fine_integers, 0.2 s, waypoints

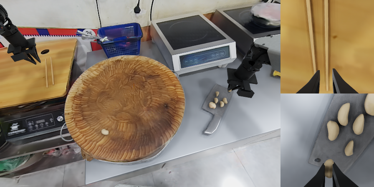R 590 -379 59, 1 -1 -100, 20 98 0, 10. L 641 544 176, 0 0 -100, -50 87 0, 18. Camera 198 -15 555, 57 9 -81, 7 -100 -6
59031,-37935,5937,3214,31127,-61,978,64061,54413,17561,8087,-30310,-27,1762

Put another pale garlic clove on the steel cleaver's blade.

58938,-37892,3499,2870,31350,-87,326,64043,54435,17567,8086,-30309,-34,1836
